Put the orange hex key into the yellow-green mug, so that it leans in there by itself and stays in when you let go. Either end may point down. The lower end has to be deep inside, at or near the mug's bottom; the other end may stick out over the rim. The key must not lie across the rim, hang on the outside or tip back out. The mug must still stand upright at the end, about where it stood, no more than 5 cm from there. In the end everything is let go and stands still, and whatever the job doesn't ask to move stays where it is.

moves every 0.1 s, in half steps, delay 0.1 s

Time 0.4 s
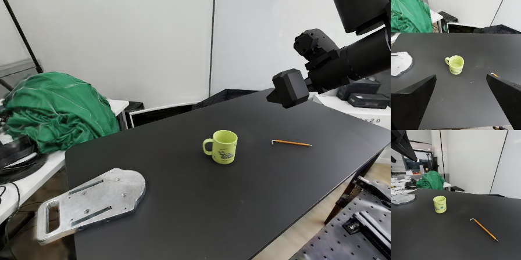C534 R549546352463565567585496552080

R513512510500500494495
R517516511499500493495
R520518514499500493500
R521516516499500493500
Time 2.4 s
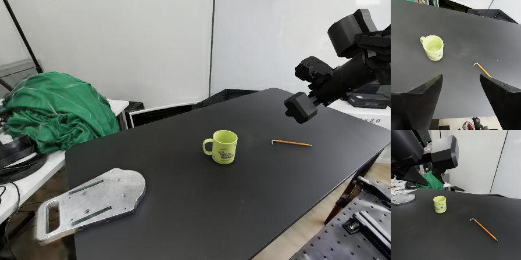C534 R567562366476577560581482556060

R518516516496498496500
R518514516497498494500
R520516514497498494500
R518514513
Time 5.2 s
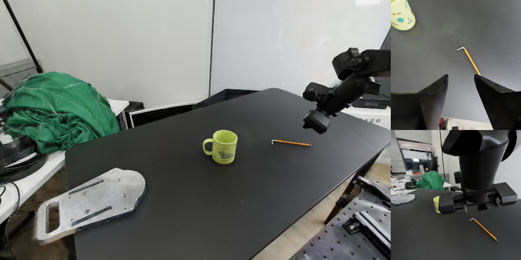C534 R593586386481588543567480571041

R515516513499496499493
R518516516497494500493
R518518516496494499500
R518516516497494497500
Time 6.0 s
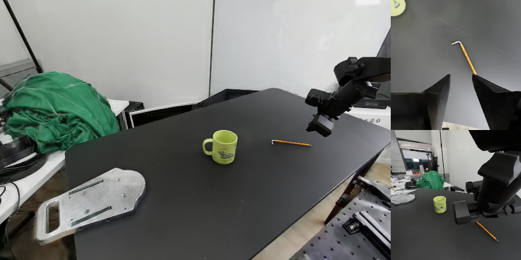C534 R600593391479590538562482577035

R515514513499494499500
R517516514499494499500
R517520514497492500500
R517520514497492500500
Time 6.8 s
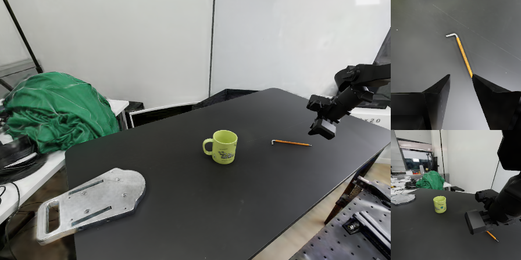C534 R607600397476591533555484582035

R513516513499494501500
R514520514497492500500
R515522516497492500500
R517520514500494500500
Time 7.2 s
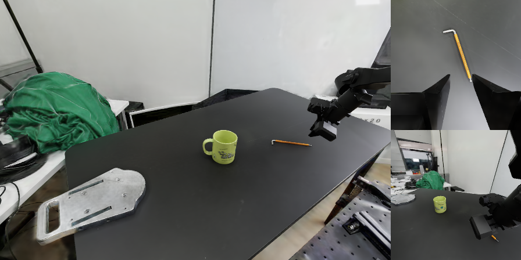C534 R610604399474591531551486585035

R513518513500494500500
R511516511499494501500
R511514511499494501500
R510514510
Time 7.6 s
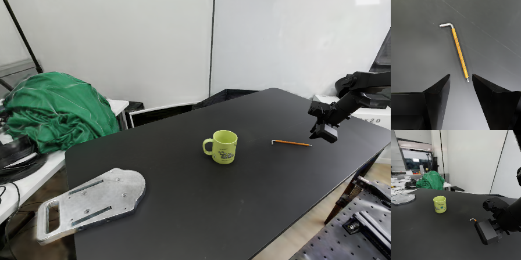C534 R612608401472592529548487587035

R507512510500496500500
R507510507
R507510507500496500500
R506508506
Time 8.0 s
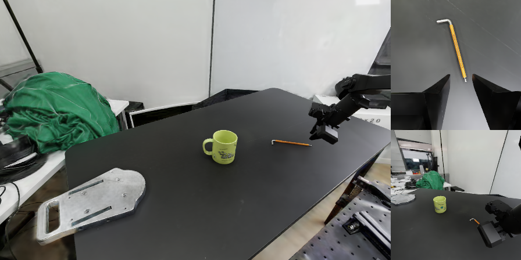C534 R614610403471592528546487588035

R506508506500496500500
R503506506
R504508504
R503508506500496500500
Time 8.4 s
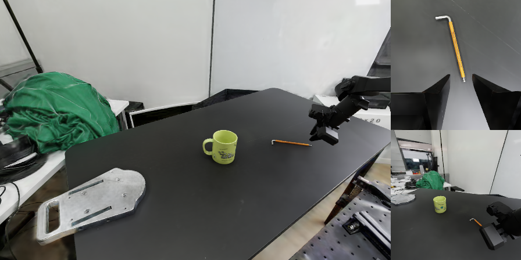C534 R615612404471592527544488589034

R504506507
R506506506
R504506504499498501500
R504506504
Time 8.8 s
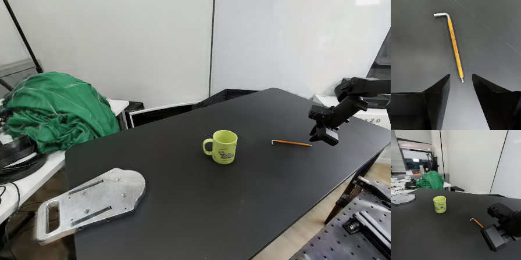C534 R616614405470592526542488590034

R504506504500496500500
R506506506
R506506506
R504506504
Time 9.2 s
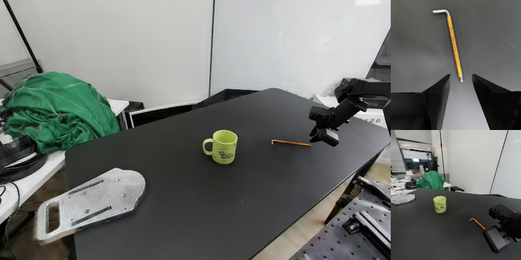C534 R616615405469592525541489591034

R503504503
hold
hold
hold
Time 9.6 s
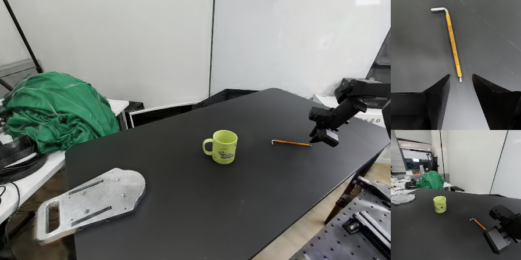C534 R617616406469592525541489591034

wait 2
R490506504499498501500
R482512507
R476516510
R483512505
R490516504
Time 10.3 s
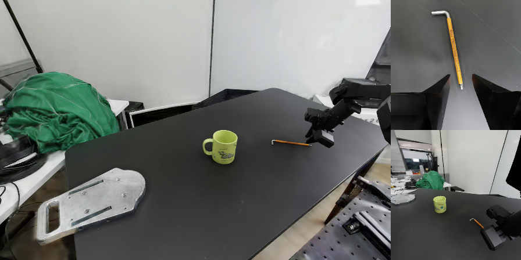C534 R613618407468592524539489591034

R493522504
R494518503
R496514501
R499512501
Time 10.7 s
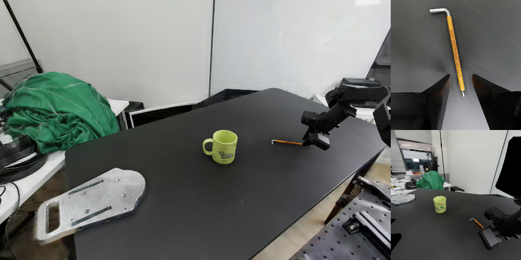C534 R612621408468592524539490591034

R500514500
R500514500
R500512500
R500512500
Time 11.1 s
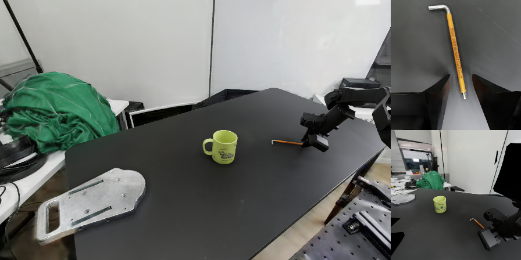C534 R612623408468592524539489591034

R500510500500498500465
R500508500497500500465
R504500499499500499480
R500500500500500500495
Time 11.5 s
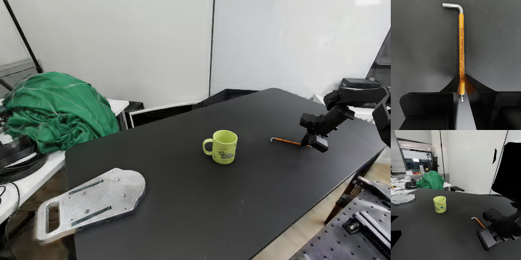C534 R611624407467592523539491592005

R500500500500500500495
R501498501500500500495
hold
hold
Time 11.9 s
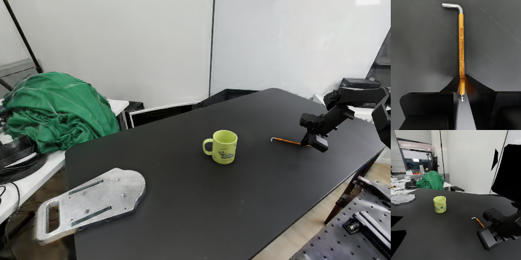C534 R611624407467592523539491592005

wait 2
R500504500
R499506499
R503492500
R508480503501502499495
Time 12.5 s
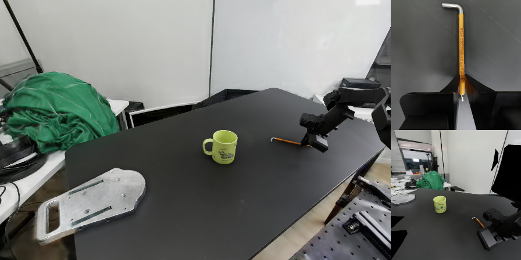C534 R611624407467592523539491592005

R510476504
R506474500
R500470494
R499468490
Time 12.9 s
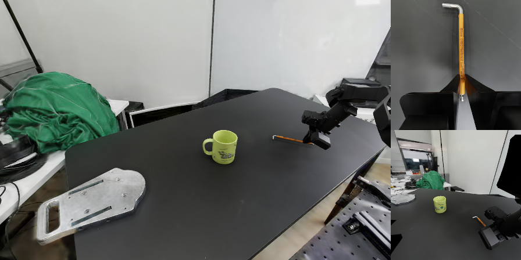C534 R612620407468592524540490591005

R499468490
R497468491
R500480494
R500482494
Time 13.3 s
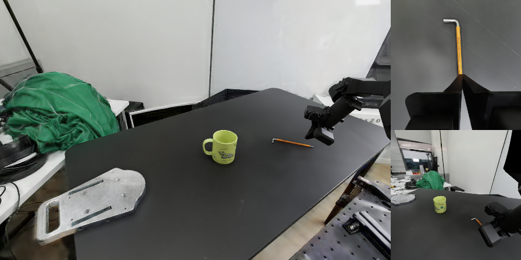C534 R612614405468592524540490591000

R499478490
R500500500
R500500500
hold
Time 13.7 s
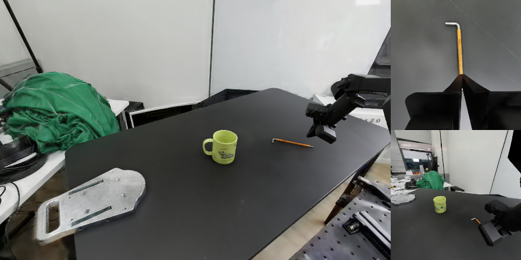C534 R612612404468592524540490591000

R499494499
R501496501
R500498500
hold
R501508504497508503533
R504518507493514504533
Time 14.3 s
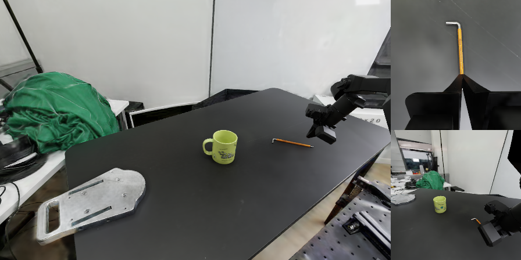C534 R612612404468592524540490591003

R504522507493516504525
R501514504497510503500
R501512504497510503500
R501514504496510501500
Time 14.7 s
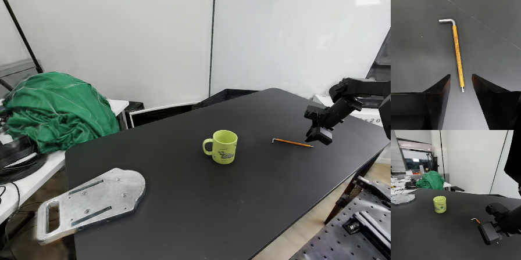C534 R612615406468592524548494588033

R501514504496510501500
R503514503496510504500
R503514503497508503500
R501510501499506501500
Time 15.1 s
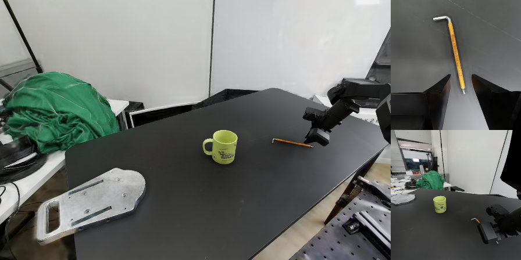C534 R612618406469592523554497584033

R500508503499506501500
R501510501
R501508501499504501500
R501508501499504501500
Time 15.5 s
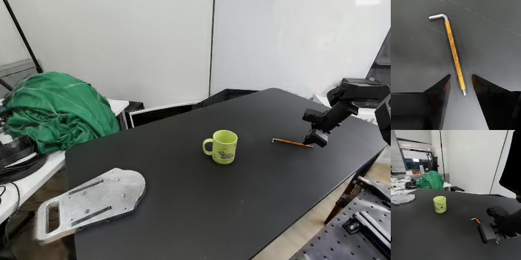C534 R613620407469592523557499582033

R501510501499506501500
R501508501
R501508501
R500508500
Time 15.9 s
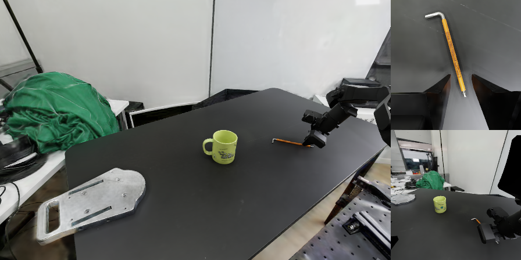C534 R613621407469592524559500581033

R500508500
R500510500
R500508500
R500508500
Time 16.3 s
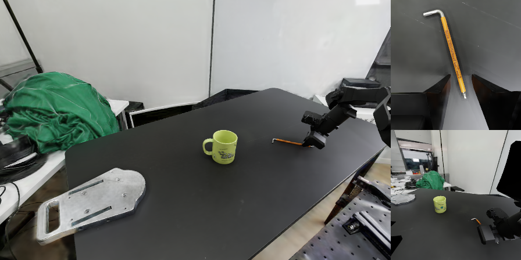C534 R613623407469592524559499581033

R501508499
R500506500
hold
hold
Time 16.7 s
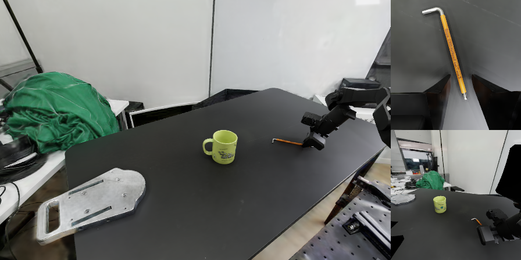C534 R613624407469592524559499581033

hold
R500500500
R500496500
R500496500497500500467
R500498500497500500467
R503498500500500500482
R501500499500500500495
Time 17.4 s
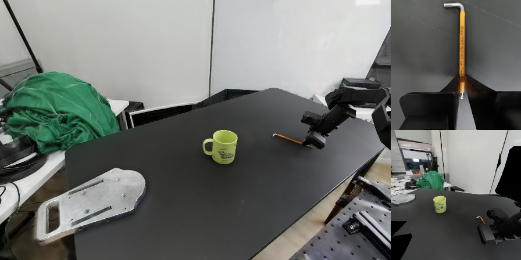C534 R613623407469592523559500581005

R501500499500500500495
R500500500500500500495
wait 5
R500500500500500500514
R500502500500500500510
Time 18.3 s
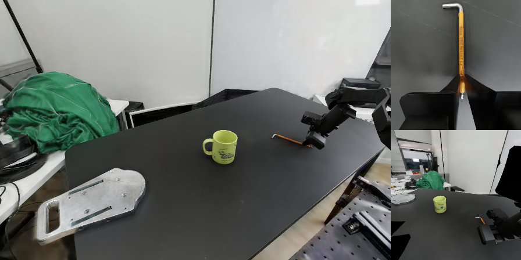C534 R613623407469592523559500581006

R500500500500500500508
R500500500500500500495
hold
hold
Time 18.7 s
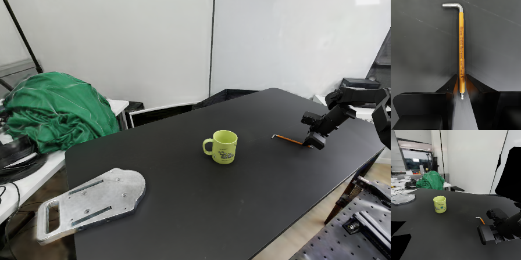C534 R613624407469592523559500581013

hold
R500504500
R500506500
R499508499
R500506500
R500506500
R500506500
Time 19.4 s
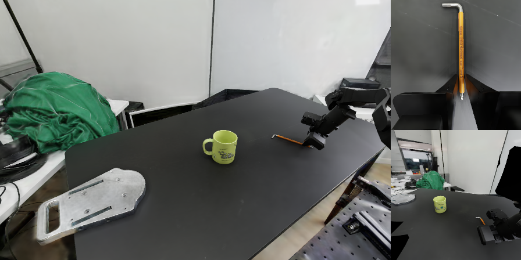C534 R613624407469592523559500581013

R499506499
R499504499
R499506499
R499504499
R499504499
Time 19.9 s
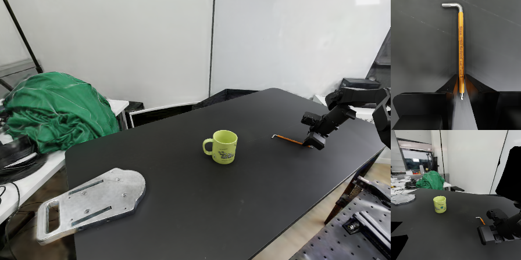C534 R613624407469592523559500581013

R499504499
R501504499
R499506499
R500504500
R501504499
R500504500
R500502500
R500500500
R500500500500500500487
R500500500500500500487
R499500499500500500494
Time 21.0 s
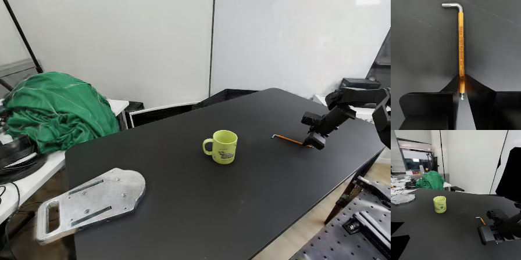C534 R613624407469592523559500581006

R499502499500500500495
R499502499500500500495
hold
hold
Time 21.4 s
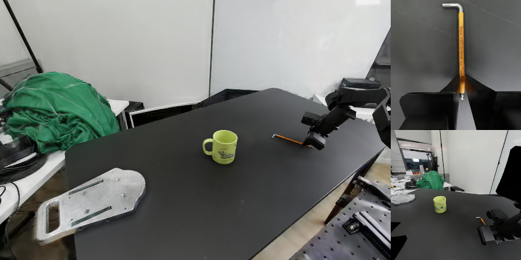C534 R613624407469592524559499581005

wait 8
R500488500
R501476499
R500478500
R503474497
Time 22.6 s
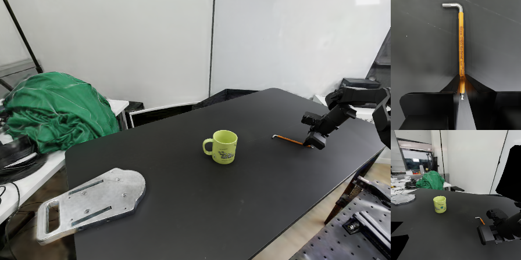C534 R613623406469592522559501581005

R501468496
R500464492
R500464492
R500468492
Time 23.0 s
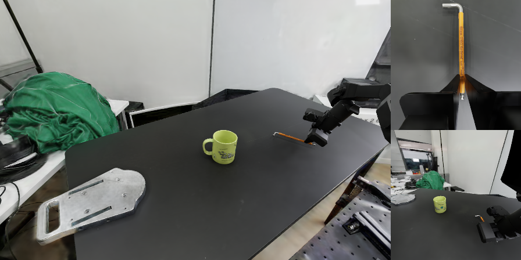C534 R613618405469592522559501581005

R499468493
R500466494
R499464493
R501464493
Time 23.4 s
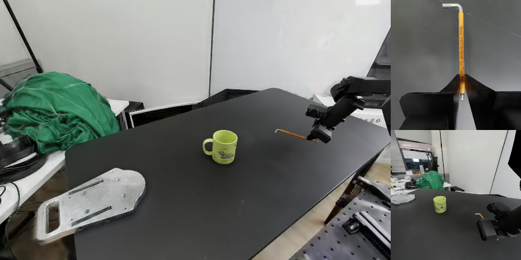C534 R612613403469592522559501581005

R501464493
R500466494
R501478499
R500488500
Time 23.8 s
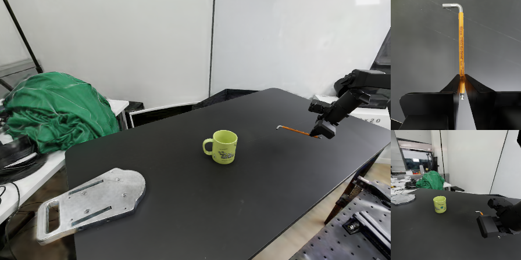C534 R612608402469592522559501581005

R500492503
R500492503
R501492504
R500492503
R500492503
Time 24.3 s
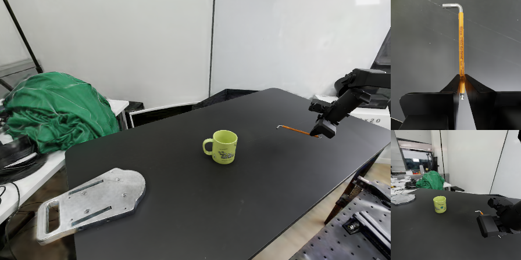C534 R612607402469592522559500581005

hold
hold
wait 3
R492492500503494497495
R484484498506488492495
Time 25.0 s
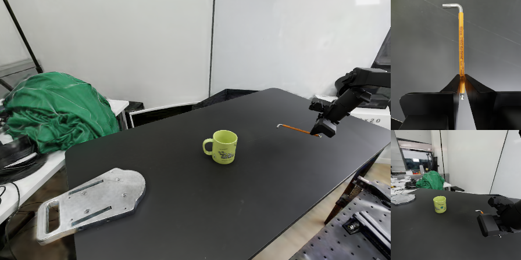C534 R612606402469592523559499581005

R487486498504490493495
R487488498504488493495
R484486498506486492495
R479480498509484489495
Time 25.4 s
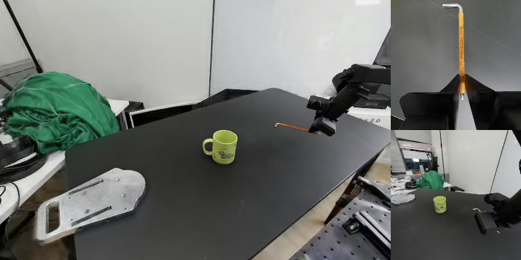C534 R610603402471593524552494585005

R479482498510486490495
R480482497509484492495
R480482500507484490495
R479482498509484489495
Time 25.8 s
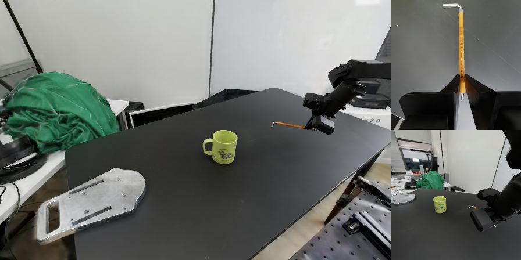C534 R605600402474593527541485590005

R477484497507486490495
R479484498507486490495
R479482498507484490495
R479482498509482489495
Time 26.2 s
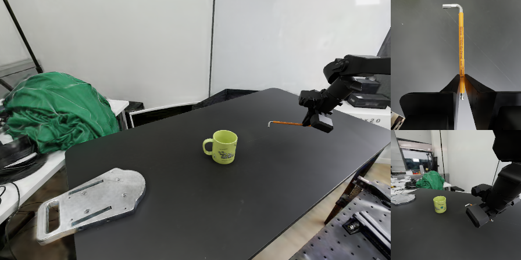C534 R601596401478593530531478593005

R479484498507484490495
R479484498507486490495
R479484498507486490495
R479484498509484489495
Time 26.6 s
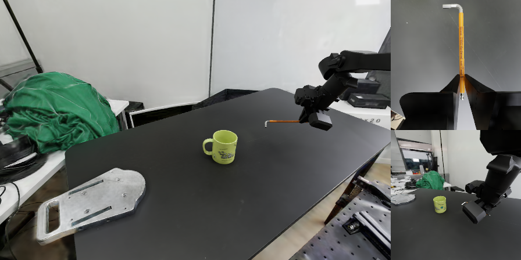C534 R597592401480593532518471594005

R479484498507484490495
R479484498507486490495
R476484498507486490495
R476482498509484489495
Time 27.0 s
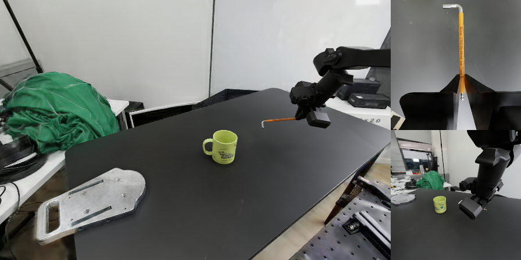C534 R592589401483592536506465593005

R479484498509484492495
R479484498509486492495
R477484500509486489495
R476484498509484489495
